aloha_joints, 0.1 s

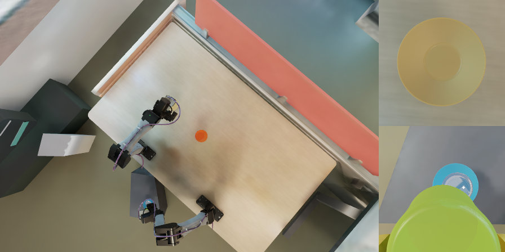R joints 139 142 64 19 -9 4, -360 -32 -155, -47 21 -86, 63 76 -16, 60. L joints 5 78 58 -45 0 0, 317 337 131, 42 4 -91, 9 -100 0, 92. Camera 280 123 1300, 4 3 -100, 66 -75 0
[0.083, 1.368, 1.012, -0.779, -0.003, -0.008, 0.99, 2.432, 2.482, 1.110, 0.324, -0.152, 0.070, 0.65]

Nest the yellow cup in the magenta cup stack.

[0.083, 1.368, 1.012, -0.779, -0.003, -0.008, 1.00, 2.476, 2.636, 1.254, 0.277, -0.050, 0.026, 0.60]
